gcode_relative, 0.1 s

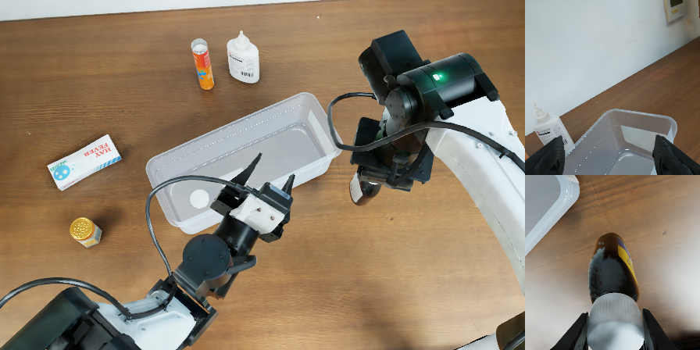R 290 -146 197, 4 7 -100, -31 -95 -8, 31. L 307 3 190, 85 -52 0, -50 -81 -30, 55. Camera 25 28 894, 37 -1 -93, -6 -100 -1

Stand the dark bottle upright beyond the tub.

T1 G91 G1 X17.7 Y16.0 Z12.4 A1.4 B-1.7 C-4.2 S17.2
T2 G91 G1 X7.7 Y-1.2 Z0.6 A-0.7 B-0.6 C1.9 S55.2
